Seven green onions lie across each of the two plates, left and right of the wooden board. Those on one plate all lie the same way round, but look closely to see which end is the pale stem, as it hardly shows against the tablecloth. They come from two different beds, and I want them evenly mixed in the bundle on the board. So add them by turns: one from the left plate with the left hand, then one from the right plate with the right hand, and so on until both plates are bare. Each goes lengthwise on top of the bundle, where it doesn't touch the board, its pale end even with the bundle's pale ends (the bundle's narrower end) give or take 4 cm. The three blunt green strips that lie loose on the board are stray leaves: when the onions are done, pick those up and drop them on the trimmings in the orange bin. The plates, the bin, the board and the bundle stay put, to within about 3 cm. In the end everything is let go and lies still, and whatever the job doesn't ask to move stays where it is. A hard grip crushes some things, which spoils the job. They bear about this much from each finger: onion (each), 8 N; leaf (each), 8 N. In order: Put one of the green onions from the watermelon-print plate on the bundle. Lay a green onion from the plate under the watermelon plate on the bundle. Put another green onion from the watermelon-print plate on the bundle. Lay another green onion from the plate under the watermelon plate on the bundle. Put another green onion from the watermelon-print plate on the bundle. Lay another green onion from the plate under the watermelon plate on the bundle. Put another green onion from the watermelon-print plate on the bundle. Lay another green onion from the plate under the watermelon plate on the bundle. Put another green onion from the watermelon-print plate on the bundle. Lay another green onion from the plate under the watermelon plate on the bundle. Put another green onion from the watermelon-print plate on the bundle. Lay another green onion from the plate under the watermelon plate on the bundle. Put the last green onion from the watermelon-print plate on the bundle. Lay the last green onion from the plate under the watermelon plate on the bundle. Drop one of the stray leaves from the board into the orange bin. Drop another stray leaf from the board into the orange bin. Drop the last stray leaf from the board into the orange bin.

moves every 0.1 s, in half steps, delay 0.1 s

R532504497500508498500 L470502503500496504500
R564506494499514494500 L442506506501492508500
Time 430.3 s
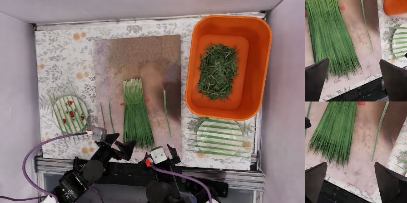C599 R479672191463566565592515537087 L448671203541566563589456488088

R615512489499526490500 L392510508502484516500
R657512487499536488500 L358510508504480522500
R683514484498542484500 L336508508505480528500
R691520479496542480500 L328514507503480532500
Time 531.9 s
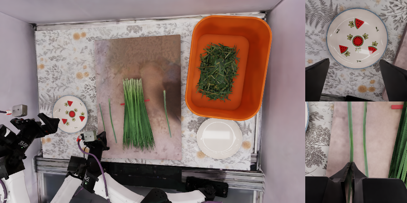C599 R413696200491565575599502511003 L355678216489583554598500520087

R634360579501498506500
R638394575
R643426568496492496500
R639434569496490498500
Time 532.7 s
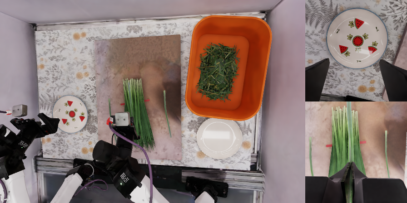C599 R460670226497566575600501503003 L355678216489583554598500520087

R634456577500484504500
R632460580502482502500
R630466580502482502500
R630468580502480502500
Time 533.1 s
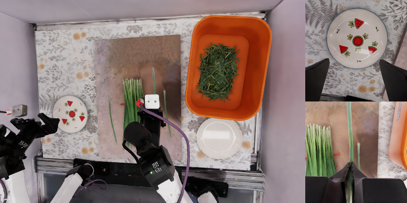C599 R485666240499568573600500501003 L355678216489583554598500520087

R629470582504480504500
R625468586507480505500
R623492589506480503500
R623522587504480502500
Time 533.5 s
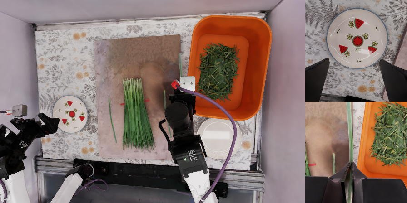C599 R509663252499568573600501500003 L355678216489583554598500520087

R618560573504478500500
R613578565506480499500
R596584555510480501500
R581594546510480501500
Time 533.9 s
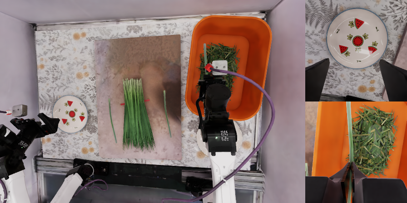C599 R531675260500571571600499501003 L355678216489583554598500520087

R560582540510480501500
R546568536512482503500
R533542533514484503500
R525528530514486503500
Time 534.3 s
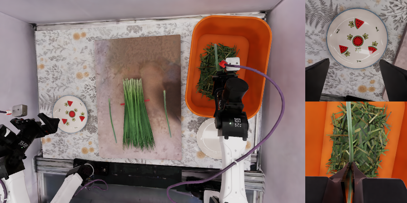C599 R541689263499572570600499503003 L355678216489583554598500520087

R512512525512486503500
R504506520510488503500
R497504512508488503500
R495502511506488503500
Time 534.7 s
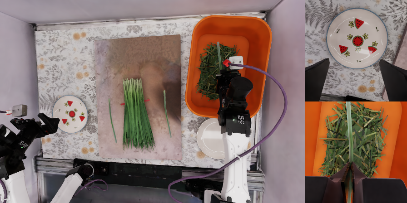C599 R543690265498570572600498504003 L355678216489583554598500520087

R495504509506488503500
R497504506506490503500
R499506506504492504500
R500504504502494502500
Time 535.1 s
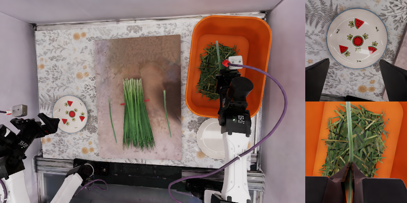C599 R543691265495569573600499507003 L355678216489583554598500520087

R498498504
R498496502
R498496502
hold
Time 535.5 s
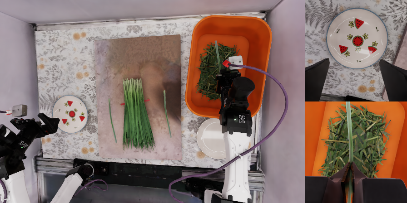C599 R543691266493568573600500509003 L355678216489583554598500520087

hold
hold
R500498500500502500516
R500498500500502500516
R500498500500502500512
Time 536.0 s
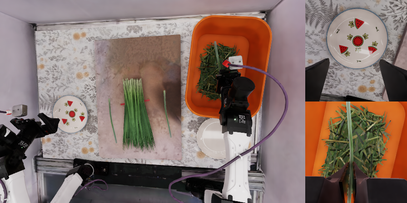C599 R543691266493568573600500509018 L355678216489583554598500520087

hold
hold
hold
hold
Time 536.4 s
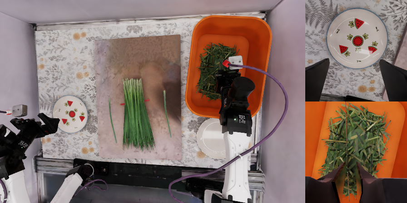C599 R543691266493568573600500509019 L355678216489583554598500520087

R483476488
R463456475
R433420454500500502500
R403382435
R380356421504498504500
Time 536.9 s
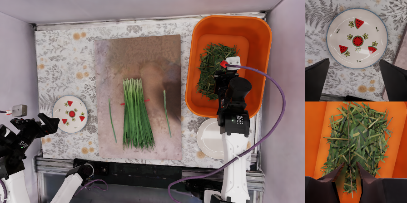C599 R537687262494570572600499509019 L355678216489583554598500520087

R371352414
R367384410500502504500
R363418409
R356460407494504503500
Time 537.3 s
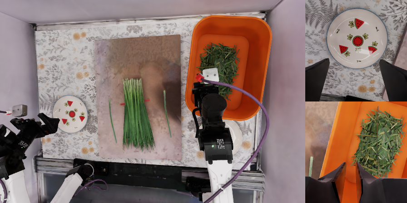C599 R514668252489566574599500514019 L355678216489583554598500520087

R355484410494506503500
R357498415496508502500
R362510419496510502500
R366522421496512502500
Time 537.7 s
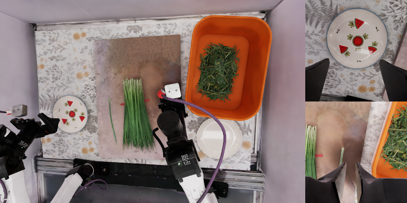C599 R488667241486568572598501518019 L355678216489583554598500520087

R366528423498514500500
R366540429496514500500
R365552435496514498500
R366556441496514498500
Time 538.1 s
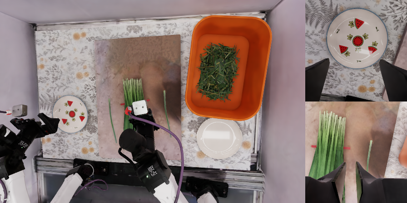C599 R463672228484568571598502520019 L355678216489583554598500520087

R368552442500514500500
R370552442502512502500
R372556440502512502500
R376564442502512500500
